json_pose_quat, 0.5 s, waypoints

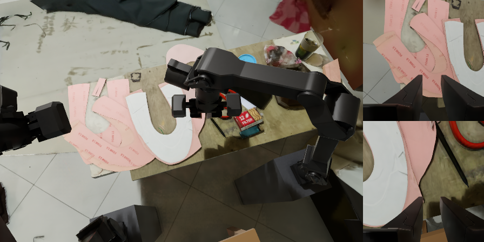R 241 -42 122, -3 -3 -100, -29 -96 3, 16. L 262 333 285, 41 -24 -88, -7 -97 23, 17. Camera 12 102 750, 35 -11 -93, -30 -95 0
{"right": {"position": [0.241, -0.042, 0.122], "rotation": [0.015, 0.989, -0.148, -0.012], "gripper": 0.016}, "left": {"position": [0.262, 0.333, 0.285], "rotation": [0.119, 0.970, -0.010, 0.213], "gripper": 0.017}}

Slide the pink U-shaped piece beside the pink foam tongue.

{"done": true}
